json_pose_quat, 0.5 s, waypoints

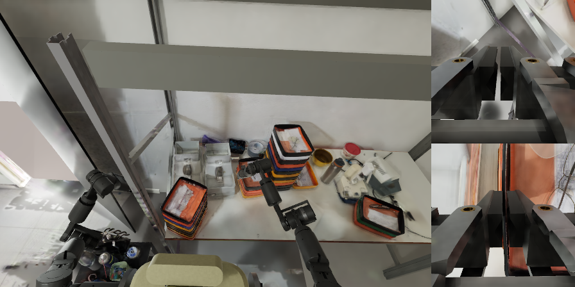R 694 -239 177, 44 -1 -90, 20 -97 11, 4. L 539 389 278, 39 -13 -91, -65 -73 -18, 3. Camera -56 -48 1344, 66 -1 -75, 3 -100 3
{"right": {"position": [0.694, -0.239, 0.177], "rotation": [0.030, 0.968, 0.112, 0.224], "gripper": 0.004}, "left": {"position": [0.539, 0.389, 0.278], "rotation": [0.015, -0.907, 0.364, -0.211], "gripper": 0.003}}

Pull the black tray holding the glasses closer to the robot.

{"right": {"position": [0.630, -0.216, 0.222], "rotation": [0.029, 0.966, 0.117, 0.227], "gripper": 0.000}, "left": {"position": [0.648, 0.345, 0.291], "rotation": [0.033, -0.783, 0.433, -0.447], "gripper": 0.006}}
